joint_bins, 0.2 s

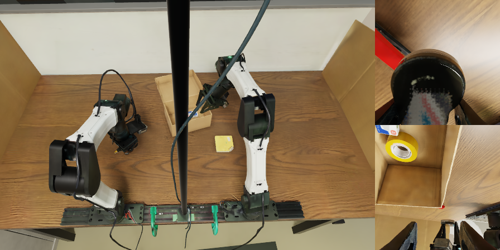R joints 10 127 119 -86 -39 76, 392 -77 160, -17 60 -78, -94 -34 -6, 36. L joints -7 85 60 -65 1 40, 243 226 106, 0 0 -100, -72 -70 0, 45. Camera -190 -2 907, 55 -2 -83, -2 -100 1

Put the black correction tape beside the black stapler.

128 129 124 132 128 129 102 146 135 135 127 128 124 110
